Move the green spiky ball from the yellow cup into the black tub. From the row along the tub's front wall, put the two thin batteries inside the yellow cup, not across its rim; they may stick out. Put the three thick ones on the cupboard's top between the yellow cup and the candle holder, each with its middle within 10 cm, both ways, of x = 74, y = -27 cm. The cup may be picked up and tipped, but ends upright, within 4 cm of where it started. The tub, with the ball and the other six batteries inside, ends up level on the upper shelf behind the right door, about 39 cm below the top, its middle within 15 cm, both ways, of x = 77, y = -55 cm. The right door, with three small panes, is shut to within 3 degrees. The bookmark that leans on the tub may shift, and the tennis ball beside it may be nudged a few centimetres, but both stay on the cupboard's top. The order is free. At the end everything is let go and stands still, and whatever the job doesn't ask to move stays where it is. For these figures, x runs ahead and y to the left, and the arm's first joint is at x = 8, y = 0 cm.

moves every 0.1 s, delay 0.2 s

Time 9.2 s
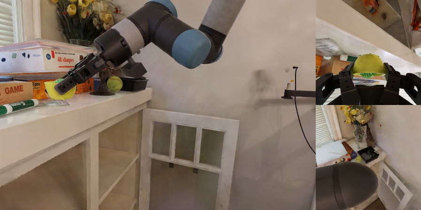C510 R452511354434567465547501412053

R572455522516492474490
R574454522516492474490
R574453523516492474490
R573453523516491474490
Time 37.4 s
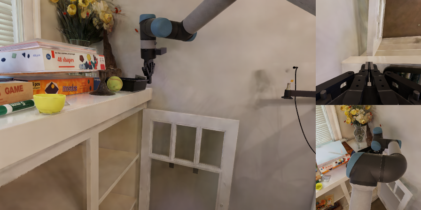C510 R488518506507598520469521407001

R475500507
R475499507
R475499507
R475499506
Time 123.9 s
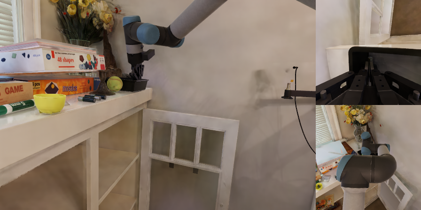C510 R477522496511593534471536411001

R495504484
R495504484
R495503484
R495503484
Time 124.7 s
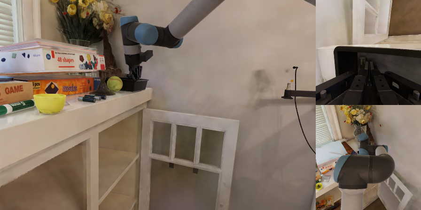C510 R475523491512593534471536411001

R497487500496500502499
R497485504492500503499
R496485507491500504499
R497486508491500504499
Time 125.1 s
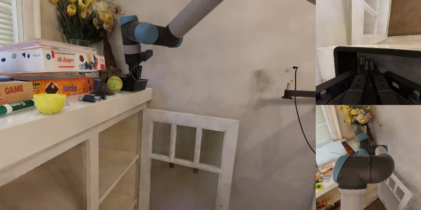C510 R475523490511594532471534410001

R497489508492500503499
R498492507493500503499
R498494506494500502499
R498495505495500502499
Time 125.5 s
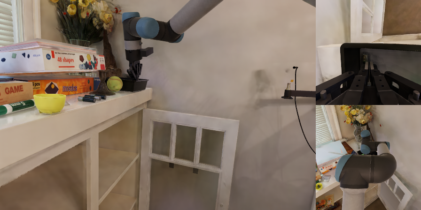C510 R474520492509597525470526408001

R499496505496500502499
R499496504497500502499
R499497504497500502499
R499497504497500501499
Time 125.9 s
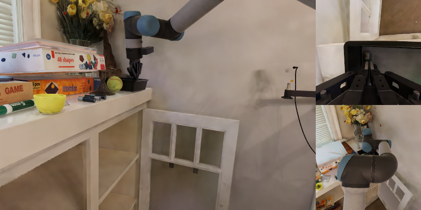C510 R474519493507598521470522407001

R499497504497500501499
R499497504496500501499
R499497504496500501499
R499497504496500502499
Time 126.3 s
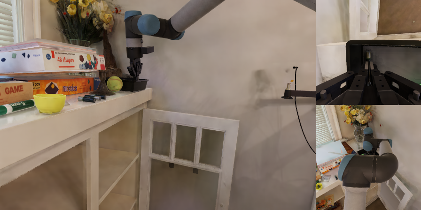C510 R474518493506598518470519407001

R499497504497500502499
R499497504497500502499
R499497504497500501499
R499498504
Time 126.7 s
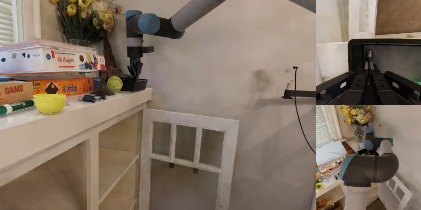C510 R474518494505599515470516406001

R499498503
R500498502
hold
hold
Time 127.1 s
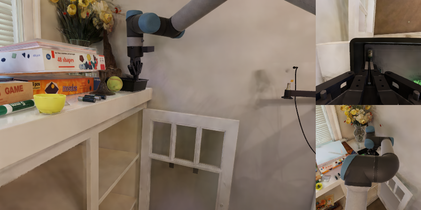C510 R474517495505599513470514406001

hold
hold
hold
hold
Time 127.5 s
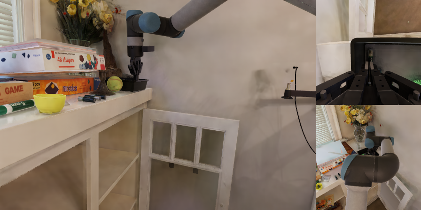C510 R474517495505599513469514406001

hold
R503504499
R506508499502500500499
R509512499
R511513499503500499499
R509511499503500499499
R507509499
R504505500
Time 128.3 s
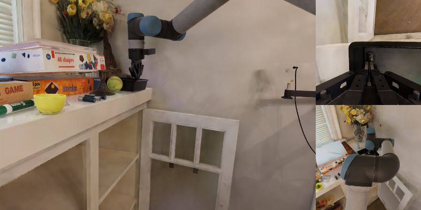C510 R476521495505599515470516406001

R502502500
R502502499
R502502498
R501502495
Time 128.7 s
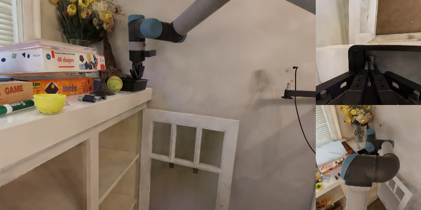C510 R476522495505599516470517406001

R500503492
R499503489
R498503487
R497503486
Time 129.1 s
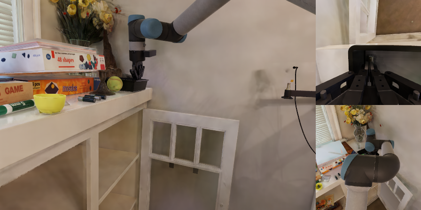C510 R476522495505598517470517406001

R497503485
R497504484
R496504484
R496504483
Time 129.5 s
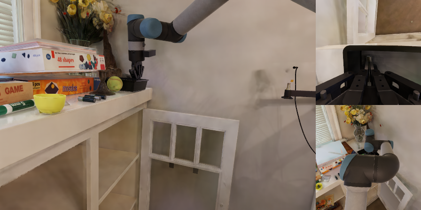C510 R476522492505598517470517406001

R496504483
R497504486
R498503489
R499498492
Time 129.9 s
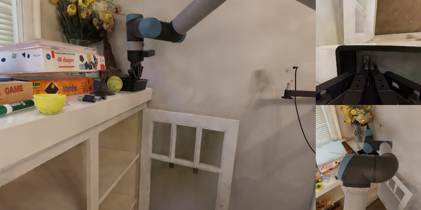C510 R475522489505598517470518406001

R500493494
R501489497497500500514
R502486501495500501507
R502482505493500502516
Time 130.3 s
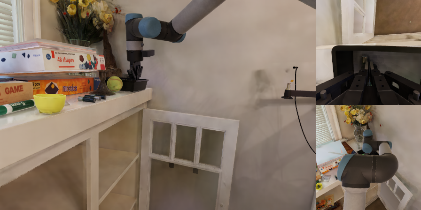C510 R475522488506599516470517406001

R502480509492500503516
R502484508494500503508
R502489506496500502506
R501494503
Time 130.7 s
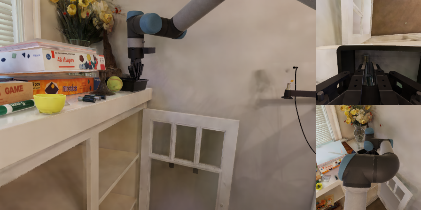C510 R475518490504599510469511405015

R501497501
hold
hold
hold
